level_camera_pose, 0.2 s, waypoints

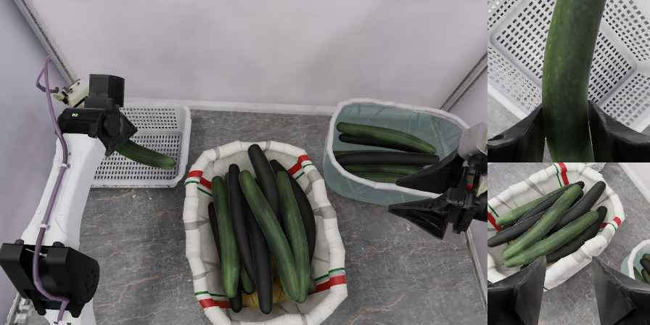R 246 475 210, -85 32 42, 45 2 89, 47. L -304 689 449, -40 76 51, 68 -13 72, 40. Camera 888, 1 87 49, 100 -1 0
R562619303415532542545502589047 L424672362460576551568487572040

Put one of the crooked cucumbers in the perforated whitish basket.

R561619303415532542545502589048 L418683365454577545561490578023
